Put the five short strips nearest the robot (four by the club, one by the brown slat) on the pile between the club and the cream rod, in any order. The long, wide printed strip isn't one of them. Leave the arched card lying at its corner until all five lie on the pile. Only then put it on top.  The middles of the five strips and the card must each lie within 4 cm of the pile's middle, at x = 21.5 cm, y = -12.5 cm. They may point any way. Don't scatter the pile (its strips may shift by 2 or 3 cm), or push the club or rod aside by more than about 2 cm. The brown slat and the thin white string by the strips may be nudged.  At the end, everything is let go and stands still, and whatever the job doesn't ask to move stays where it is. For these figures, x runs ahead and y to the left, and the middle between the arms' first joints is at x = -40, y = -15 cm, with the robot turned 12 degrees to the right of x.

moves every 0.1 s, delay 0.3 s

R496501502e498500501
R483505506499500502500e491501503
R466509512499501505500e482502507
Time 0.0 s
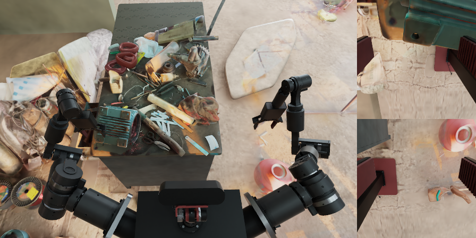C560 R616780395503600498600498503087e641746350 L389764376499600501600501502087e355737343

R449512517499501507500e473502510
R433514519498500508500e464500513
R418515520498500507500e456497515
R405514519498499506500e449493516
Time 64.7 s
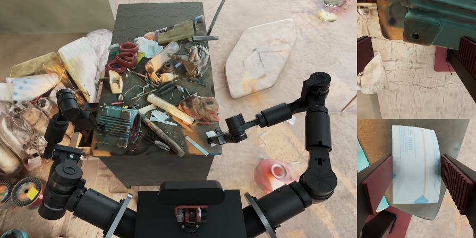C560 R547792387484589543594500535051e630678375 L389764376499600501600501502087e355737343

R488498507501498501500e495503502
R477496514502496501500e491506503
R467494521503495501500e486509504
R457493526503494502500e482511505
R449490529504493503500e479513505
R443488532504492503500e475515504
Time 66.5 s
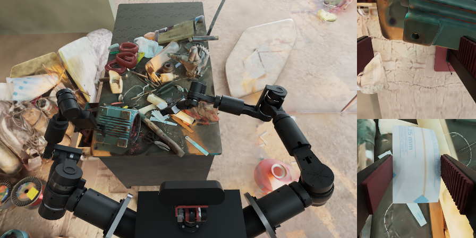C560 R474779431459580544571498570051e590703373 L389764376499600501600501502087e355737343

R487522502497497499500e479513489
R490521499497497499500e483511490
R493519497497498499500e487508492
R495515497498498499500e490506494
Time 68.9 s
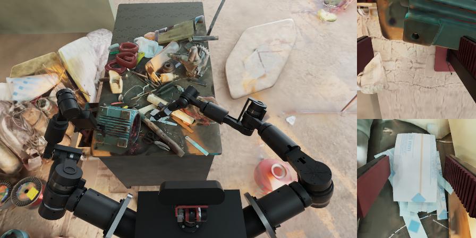C560 R465799433458583536564499577062e575715364 L389764376499600501600501502087e355737343

hold
R500494500
R500488500
R499485500
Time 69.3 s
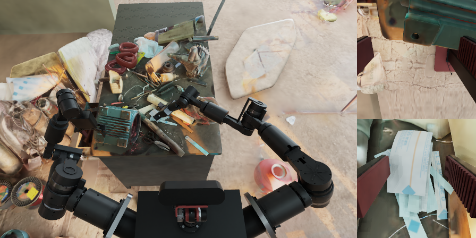C560 R465799433458583536564499577062e575714365 L389764376499600501600501502087e355737343

R500487501
R501488499
R502487497
R502486497
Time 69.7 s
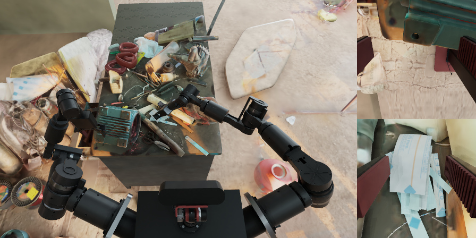C560 R465795433458584536564499577062e576713365 L389764376499600501600501502087e355737343

R502486497
R502485497
R503486497
R503486497
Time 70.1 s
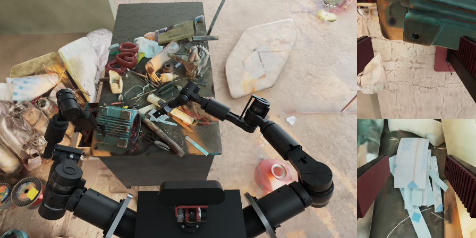C560 R465790432458583536564499576062e578711367 L389764376499600501600501502087e355737343

R501491498
R500496500
hold
hold
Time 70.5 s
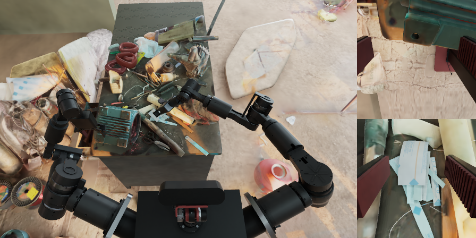C560 R466784431458583536564499577062e579709368 L389764376499600501600501502087e355737343

hold
hold
hold
hold
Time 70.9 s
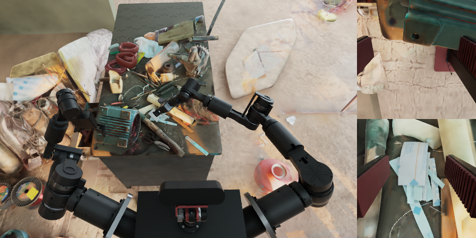C560 R466784431458583536564499577062e580709368 L389764376499600501600501502087e355737343

hold
hold
hold
hold
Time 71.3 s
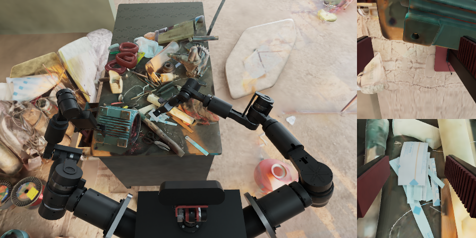C560 R466784431458583536564499577062e580709368 L389764376499600501600501502087e355737343

hold
hold
hold
hold
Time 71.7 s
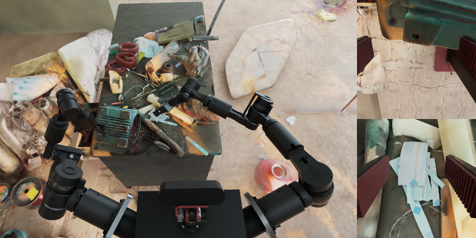C560 R466784431458583536564499577062e580709368 L389764376499600501600501502087e355737343

done
